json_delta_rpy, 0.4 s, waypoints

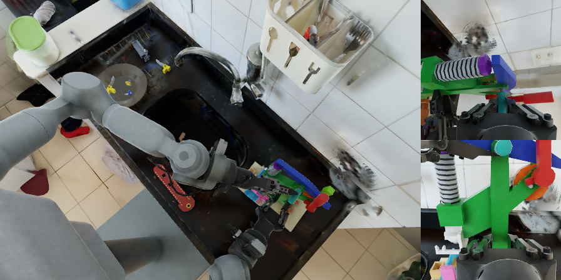R 541 -239 271, 94 10 -32, 10 -99 0, 28. L 515 -234 414, 55 -79 -27, 2 -31 95, 14. Camera 293 -157 1080, 23 25 -94, 73 -68 0

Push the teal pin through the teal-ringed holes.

{"right": {"position": {"x": -5.1, "y": -0.5, "z": -8.0}, "rotation": {"roll": -0.2, "pitch": 1.1, "yaw": 0.0}, "grip": 0.00}, "left": {"position": {"x": 10.0, "y": 2.6, "z": -0.1}, "rotation": {"roll": 0.0, "pitch": 0.1, "yaw": 0.4}, "grip": 0.00}}
